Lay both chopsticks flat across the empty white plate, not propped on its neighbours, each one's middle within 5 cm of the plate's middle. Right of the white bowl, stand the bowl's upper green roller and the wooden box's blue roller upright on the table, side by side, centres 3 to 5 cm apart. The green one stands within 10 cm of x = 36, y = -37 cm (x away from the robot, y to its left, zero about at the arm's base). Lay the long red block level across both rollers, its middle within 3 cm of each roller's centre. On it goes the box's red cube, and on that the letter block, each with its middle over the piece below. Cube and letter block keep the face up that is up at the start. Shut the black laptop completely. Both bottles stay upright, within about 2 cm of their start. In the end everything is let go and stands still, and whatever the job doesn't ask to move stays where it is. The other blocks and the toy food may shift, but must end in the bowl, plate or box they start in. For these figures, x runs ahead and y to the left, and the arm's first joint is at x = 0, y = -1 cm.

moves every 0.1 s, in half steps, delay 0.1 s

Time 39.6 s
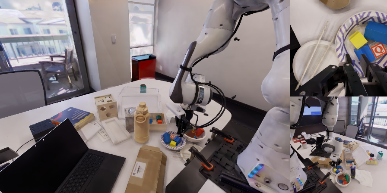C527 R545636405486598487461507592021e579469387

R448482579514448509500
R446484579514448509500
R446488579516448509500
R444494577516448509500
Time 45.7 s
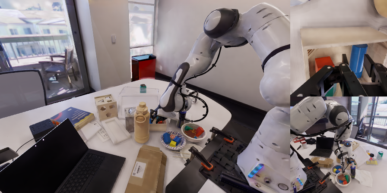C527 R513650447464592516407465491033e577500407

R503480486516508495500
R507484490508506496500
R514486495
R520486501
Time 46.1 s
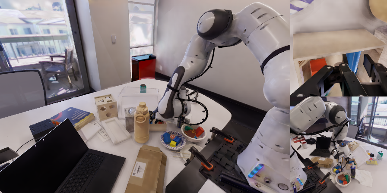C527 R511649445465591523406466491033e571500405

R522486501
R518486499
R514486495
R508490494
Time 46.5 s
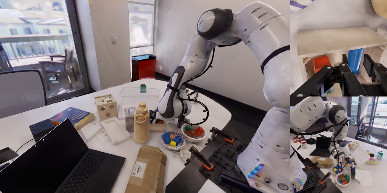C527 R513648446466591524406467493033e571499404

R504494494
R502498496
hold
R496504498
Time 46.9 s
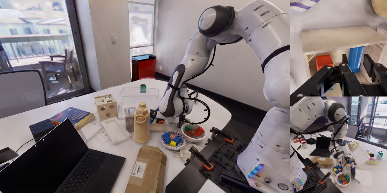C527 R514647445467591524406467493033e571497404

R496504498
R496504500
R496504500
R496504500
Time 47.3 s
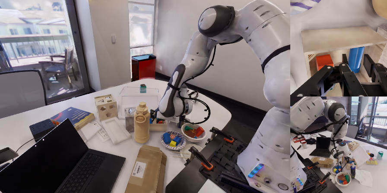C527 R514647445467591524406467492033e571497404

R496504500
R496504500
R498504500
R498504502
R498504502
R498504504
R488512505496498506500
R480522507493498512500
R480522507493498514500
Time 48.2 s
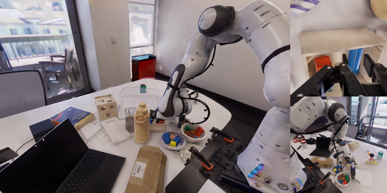C527 R512648445466591522406466493033e572498405

R485528511495498512500
R487530511496498508500
R484528509498498506500
R480524507
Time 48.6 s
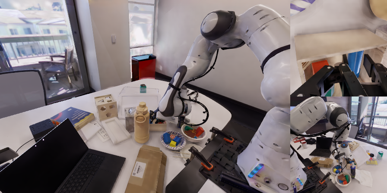C527 R511651446462590520407463494033e576502408

R482518505
R484518505
R486518505
R486520505
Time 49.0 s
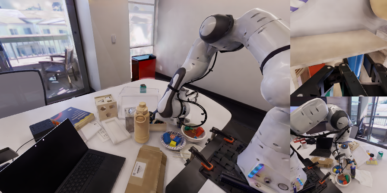C527 R510653446461590520408462494033e576505408

R488518503
R490514503
R492510500
R494506500
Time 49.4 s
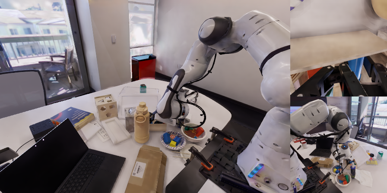C527 R509655447461590520408461494033e576507409

R494504500
R494504500
R496504500
hold
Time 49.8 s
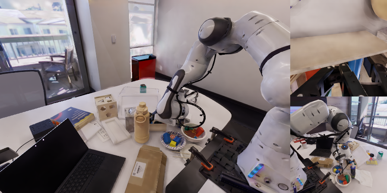C527 R508655447460590519408461492033e576507409

hold
hold
hold
hold
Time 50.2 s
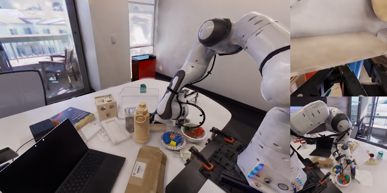C527 R508656447460590519408461492033e576508409

hold
hold
hold
hold
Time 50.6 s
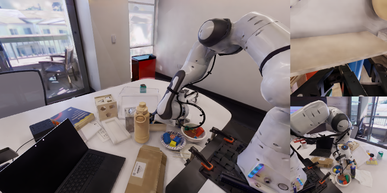C527 R508656447460590519408461493033e576508409

R500498500500500500467
R500498500500500500467
R500498500500500500471
R500498500500500500471
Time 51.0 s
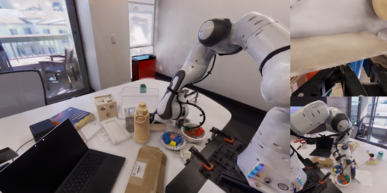C527 R508656447460590519408461493029e576508409

R500498500500500500471
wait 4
R504486500
R506476500
R510456499
R514440497
R520428493
R523422487
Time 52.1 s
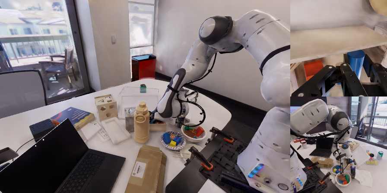C527 R508652449460589521408461493029e576505408

R519440483
R517460479
R511478477
R507488478
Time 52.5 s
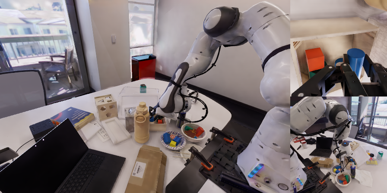C527 R510644449460589522408461493029e578498407

R505492480
R503492482
R503490488
R504492494
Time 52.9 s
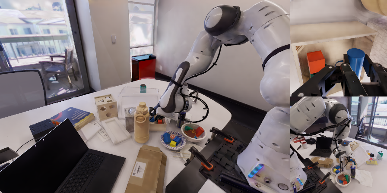C527 R511644447460590520408461493029e579497407

R504494498
hold
hold
hold
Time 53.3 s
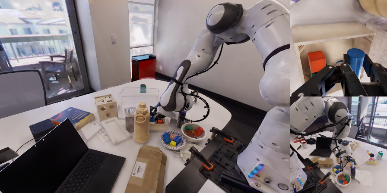C527 R511643447460590519408461494029e580495406

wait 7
R515490511495508490490
R531478520489516481490
R550464534483524473490
R558446545478530469490
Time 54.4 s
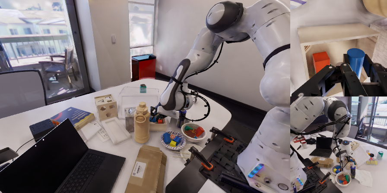C527 R515643448467593516406467498029e578492404

R563436549472532469490
R567434549469534474490
R570440546465534480490
R574450546461534486490
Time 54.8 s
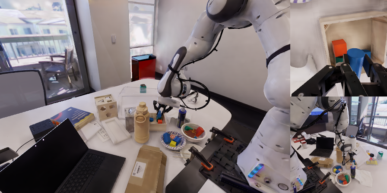C527 R525635454482598504403482514029e575482397

R574462546460534492490
R570470546456534498490
R568478545456534506490
R566482545454532510490
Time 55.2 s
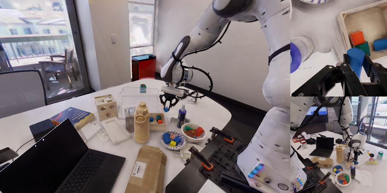C527 R538629459486598484405491531029e581479397

R564492539457530516490
R562500537457528520490
R560510531457528524490
R557514527459526528490
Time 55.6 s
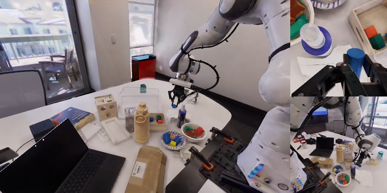C527 R552625462477591465411495546029e591483401

R557520521462526532490
R557522519462526536490
R557528513464528536490
R557530513464530536490
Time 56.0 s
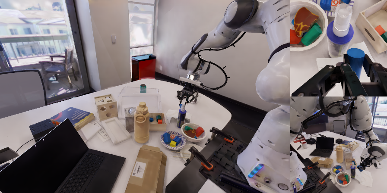C527 R565626461460578451418494557029e602491407

R557536509466530536490
R556540507466532536490
R556544503468532536490
R556548501468534534490
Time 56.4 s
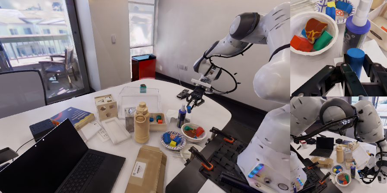C527 R576628459444563446427493568029e613501410

R556552499470534534490
R556554499470534532490
R554554499469532530490
R548554502473530527490
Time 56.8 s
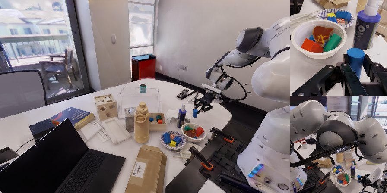C527 R588634455426542447440495580029e626516411

R536548508477524519490
R521550513483518513490
R509548516486514507490
R499546518488510503490
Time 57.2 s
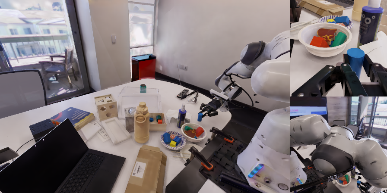C527 R595639453418530451448496585029e633529409

R495540518490508503490
R495538516492508500490
R495536516494506500490
R493536514494506498490
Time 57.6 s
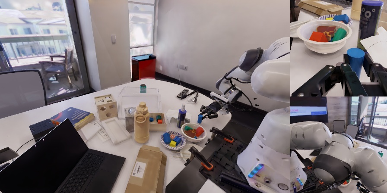C527 R595642453417528451449497586029e633535409

R493536514494506498490
R493536514494506498490
R493530512494506498490
R493526512496506498490
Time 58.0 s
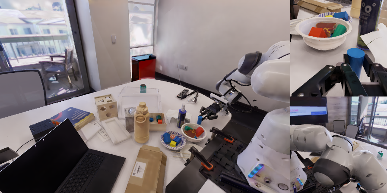C527 R595645453417527452449497586029e633539408

R491520512496506498490
R491516512496504498490
R491514510496504498490
R491514510494504498490
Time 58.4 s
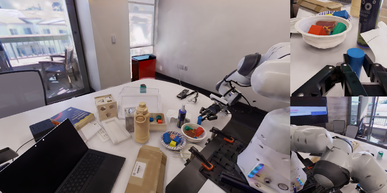C527 R595646454417527452449497586029e633540408

R490514509496504498490
R492512504
R496508502
R500504500
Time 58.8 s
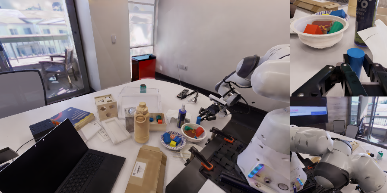C527 R594648455416526453451499587029e632543408

hold
R504498500
R504498500
hold
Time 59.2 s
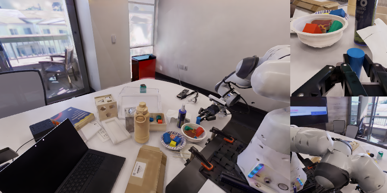C527 R594648455416527453451499587029e632543408

hold
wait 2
R502498498500500500518
R502498498500500500518
R500498498500500500518
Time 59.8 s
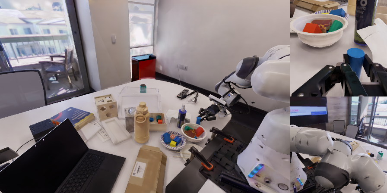C527 R594648455416527453451499587036e632543408

R500498498500500500510
hold
hold
hold
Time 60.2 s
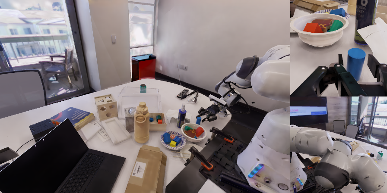C527 R594648455416527453451499587046e632543408

hold
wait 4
R504476502
R512452505502502498500
R512430501505510488489
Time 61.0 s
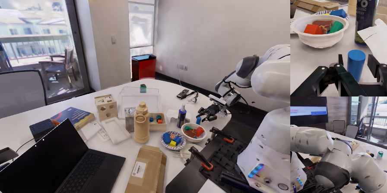C527 R594646455416527453451500587046e632538408

R510416495509518478489
R503416482512526469492
R494416464516530463500
R477428433514532461500
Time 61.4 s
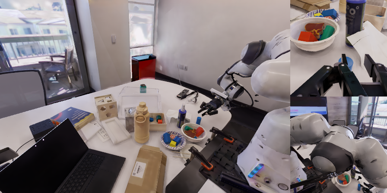C527 R598636464416542467462497592035e632518408

R457448394506530464500
R445482365495520476500
R445510355487508489500
R452516384497514482500
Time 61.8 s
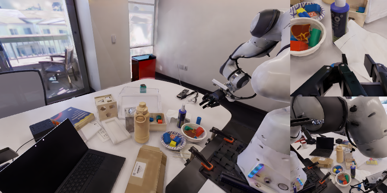C527 R594627456419555479474498596035e628493403

R467498438509522474500
R468478464518528465500
R462460468520528461500
R458456466522528457500
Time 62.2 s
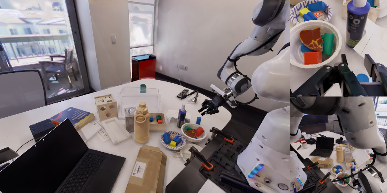C527 R590630448424564490486498599035e623483399

R458458462522528457500
R460466460520528457500
R462472460520528457500
R464480462518528457500
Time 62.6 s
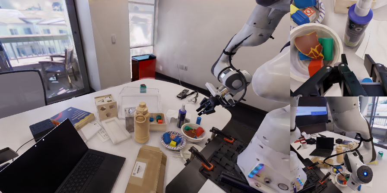C527 R583626442442581511504489599035e612469390

R462484466518526457500
R465490474516522461500
R467494486513514471500
R468500494513512473500
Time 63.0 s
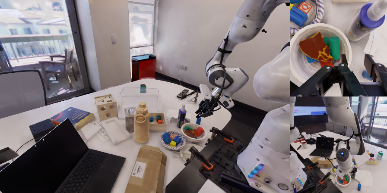C527 R578625434462590524516481597035e603464386

R476500505511510479500
R470510504515514473500
R460518500516518465500
R452532498516516467500e312528470
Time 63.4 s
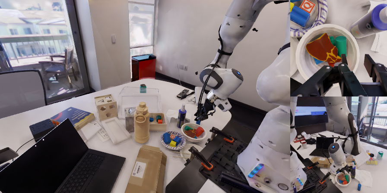C527 R576626429476592530523475594035e591464384

R444540501517510473500e285542453
R444548503515504481500e281556441
R454548508513502485500e307562444
R465550514511500489500e342566456
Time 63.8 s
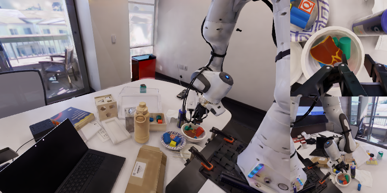C527 R570629425487592536526468591035e570466378

R475548521508498494500
R485546529506498496500
R494540538506500498500e436554499
R496534544506500498500e440552495
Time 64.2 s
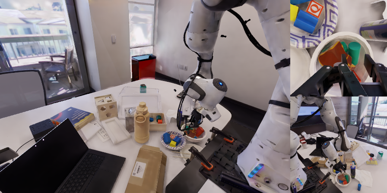C527 R567634423489592537525466591035e556471373

R486532539
R476536531504496498500
R473532527502494500500e441550483
R479526527502494500500e451542486
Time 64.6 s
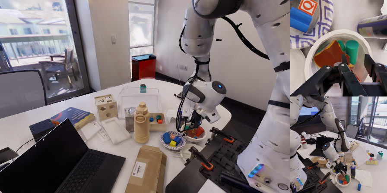C527 R568636425491591540527464589035e551475371

R481522527502492500500
R481518525502492500500
R481516527502492500500
R483514527500494500500
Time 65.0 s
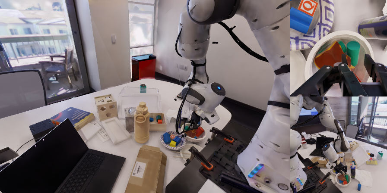C527 R568637426491591540527463589035e546478369

R485512523
R489512515
R494508506
R498506498
